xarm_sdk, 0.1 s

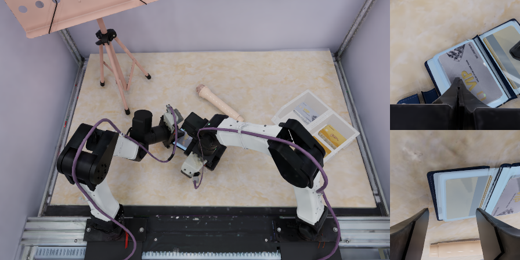R 280 3 33, 10 15 -98, 50 85 18, 62. L 345 101 33, 47 -78 -41, -86 -52 0, 0. Camera -158 15 962, 48 3 -87, 1 -100 -3
right.set_servo_cartesian([279.5, 2.6, 32.7, 169.8, 0.6, 149.2])
right.set_gripper_position(582)
left.set_servo_cartesian([345.4, 100.7, 32.8, -179.5, -66.0, -59.3])
left.set_gripper_position(0)

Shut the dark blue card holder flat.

right.set_servo_cartesian([279.3, -0.5, 17.7, 169.9, 0.3, 149.1])
right.set_gripper_position(584)
left.set_servo_cartesian([342.4, 104.7, 28.3, -181.2, -64.3, -56.8])
